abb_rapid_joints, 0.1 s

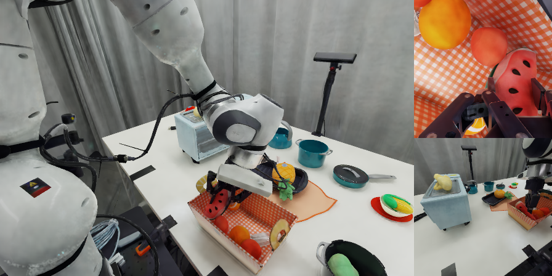R joints 26 11 -28 -142 23 129 -66, 371 27 84, -35 22 -91, -64 65 40, 45. Camera 100 -338 561, 50 73 -48, 80 -60 -8
MoveAbsJ [26.2,11.0,-27.5,-142.2,23.3,129.4,-65.9], vmax, fine, tool0;
g_MoveTo 45.3;

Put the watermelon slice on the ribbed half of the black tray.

MoveAbsJ [26.5,-1.0,-29.4,-140.8,16.1,120.7,-59.4], vmax, fine, tool0;
g_MoveTo 6.2;
